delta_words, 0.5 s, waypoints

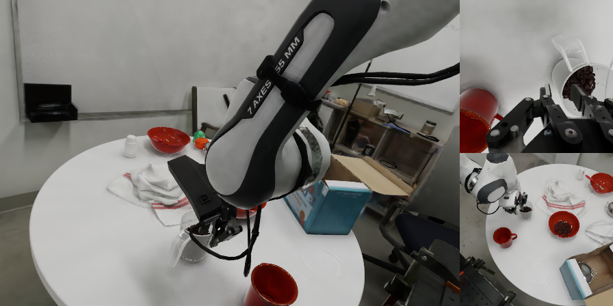R 53 399 445, -6 99 9, -55 -11 83, 31. Camera 485, 10 41 90, 97 -24 0

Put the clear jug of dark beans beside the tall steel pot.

R left 2 tipaway 0 close 31
